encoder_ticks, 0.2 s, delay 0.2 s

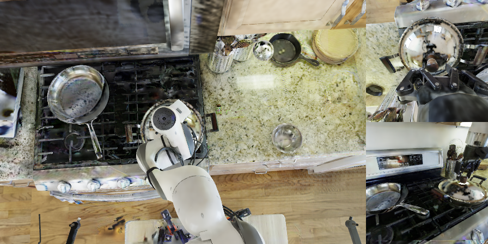R joints 0 -1 15 -142 -6 151 24, 497 126 170, 17 -1 -99, 6 100 0, 69. Camera 190 93 1421, 25 -2 -97, -5 -100 0
2051,2033,2216,430,1978,3761,2318,69

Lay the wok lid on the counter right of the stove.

2045,2046,2211,424,1970,3779,2320,64
